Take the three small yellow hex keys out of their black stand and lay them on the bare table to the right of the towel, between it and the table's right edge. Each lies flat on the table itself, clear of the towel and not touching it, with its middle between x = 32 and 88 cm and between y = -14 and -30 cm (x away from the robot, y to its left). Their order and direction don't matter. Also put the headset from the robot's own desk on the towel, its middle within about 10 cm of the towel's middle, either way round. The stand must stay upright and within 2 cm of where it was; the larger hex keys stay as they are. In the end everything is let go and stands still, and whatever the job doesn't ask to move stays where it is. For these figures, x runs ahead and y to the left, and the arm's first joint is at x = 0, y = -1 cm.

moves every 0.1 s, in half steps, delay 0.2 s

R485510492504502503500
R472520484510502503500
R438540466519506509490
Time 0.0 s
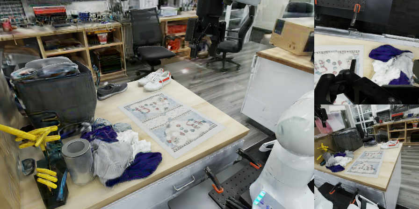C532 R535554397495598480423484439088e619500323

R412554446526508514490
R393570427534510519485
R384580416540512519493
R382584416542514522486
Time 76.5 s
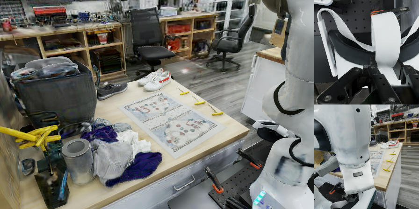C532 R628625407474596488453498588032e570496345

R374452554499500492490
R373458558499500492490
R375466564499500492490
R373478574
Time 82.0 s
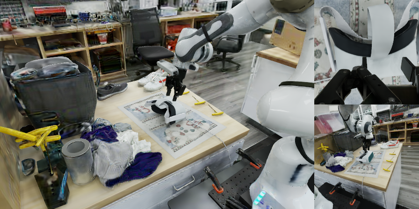C532 R518634480477597489451498587059e603514407

R543368496494498499500e494440425
R540386489492496499500e489448432
R534408484492494499500
R525442479492494499500
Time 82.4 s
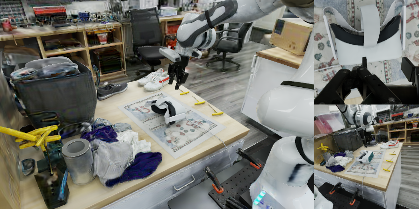C532 R521618483477597491453497588058e603509401

R517470476492494501500
R511488475490494503500
R509496475490494503500
R509498475490494503500
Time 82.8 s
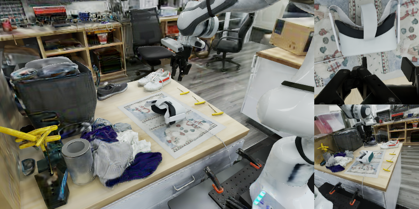C532 R524609484479597492452497588058e601505396

R509498477490494503500
R507496481492496503500
R504496488
R501498494
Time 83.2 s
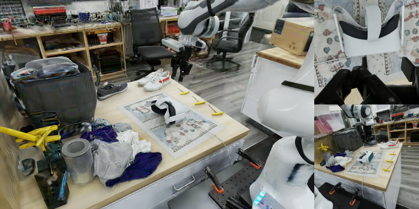C532 R525609482478597488451500587058e601505395

hold
hold
hold
hold
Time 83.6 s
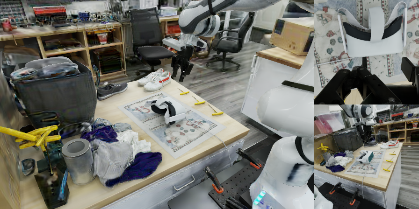C532 R525609481478597487450501587058e602505395

hold
hold
hold
hold
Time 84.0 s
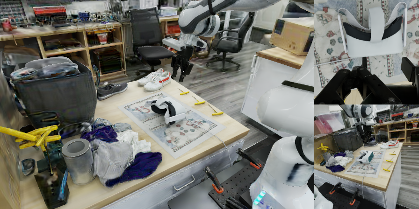C532 R525609481478597487450501587058e602505395

hold
hold
hold
hold
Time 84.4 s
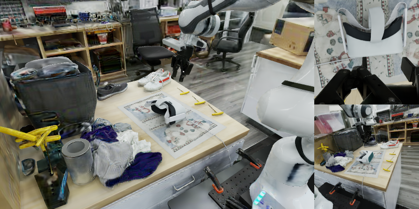C532 R525609481478597487450501587058e602505395

hold
hold
hold
hold
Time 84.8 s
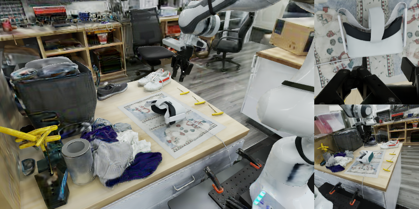C532 R525609481478597487450501587058e602505395

done
